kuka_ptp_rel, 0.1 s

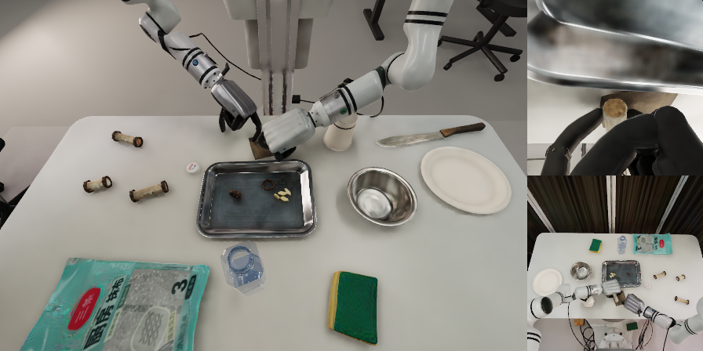R joints 58 -96 -21 -91 -67 60 -58, 295 -105 14, -12 -1 -99, 33 94 -5, 84, tips -42 75 135, -52 145 140, -39 71 78, -49 76 61, -64 78 50. L joints -66 -109 17 -42 105 55 -26, 343 1 14, -49 -28 -83, 35 -93 11, 20, tips 19 96 117, 42 116 141, 33 73 79, 47 77 69, 61 81 58. Camera 719 7 469, -53 -6 -84, -5 100 -4

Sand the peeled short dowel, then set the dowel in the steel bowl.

R: GRIP(89.4)
L: PTP_REL {A1 -0.07, A2 -0.07, A3 0.20, A4 1.16, A5 -0.02, A6 -0.19, A7 -1.37}
L: GRIP(0.0)
